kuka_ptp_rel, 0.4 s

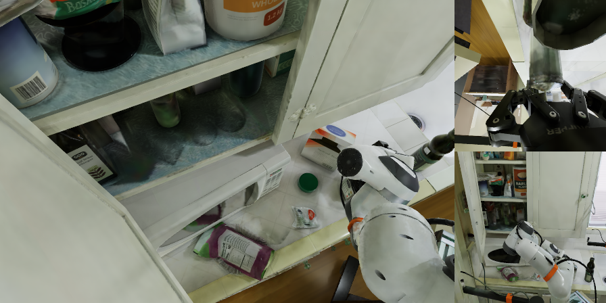R joints 39 57 -64 -143 3 154 106, 261 -377 136, -51 -59 -62, 77 -64 -2, 67. Camera 538 224 1006, 22 -38 -90, -87 -49 0

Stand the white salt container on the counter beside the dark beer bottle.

PTP_REL {A1 -0.29, A2 0.43, A3 0.50, A4 0.29, A5 -0.01, A6 0.01, A7 -0.05}
GRIP(27.0)
